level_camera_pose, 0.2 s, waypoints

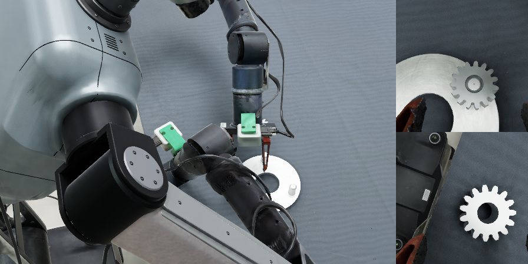R -38 991 611, -24 90 35, 82 -1 58, 57. L 99 975 625, 2 75 -66, -100 5 3, 58. Camera 1049, 0 81 59, 100 0 0
R491748403476590535582499558057 L525744406502575434400505503058

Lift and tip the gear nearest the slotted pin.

R490750405476590535581499558058 L526742409504575434401509505058
